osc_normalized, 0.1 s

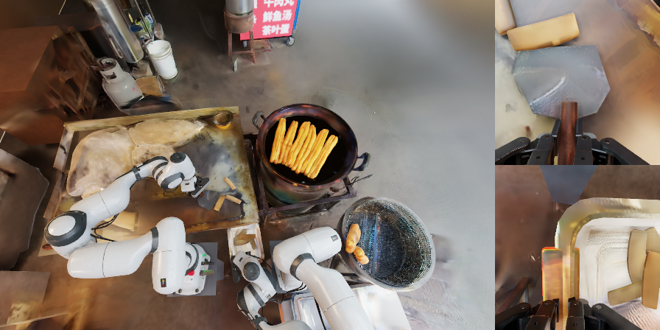R -21 -43 25, 13 2 -99, 98 12 13, 12. L 358 243 159, -12 -8 -99, -76 65 4, 20. Camera -80 -31 1335, 46 -1 -89, -3 -100 0

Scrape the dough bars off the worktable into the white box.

[0.000, 0.000, 0.000, 0.000, 0.000, 0.000, 1.00, -0.038, -0.046, 0.001, 0.000, -0.001, -0.012, 0.99]
